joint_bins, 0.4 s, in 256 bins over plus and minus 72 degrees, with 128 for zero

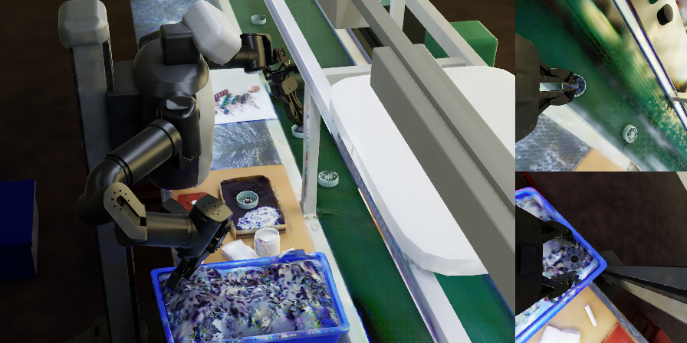R joints 82 -45 -33 -145 38 -32 78, -35 -276 80, -35 20 -91, 64 76 -8, 63. L joints -23 55 -13 -57 2 18 -67, 473 536 35, 35 -35 -87, -71 -71 1, 7. Camera -136 -1942 1543, 15 82 -56, 98 -18 0

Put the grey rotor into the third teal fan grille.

128 128 128 128 128 128 128 118 145 133 141 108 145 136 122 213
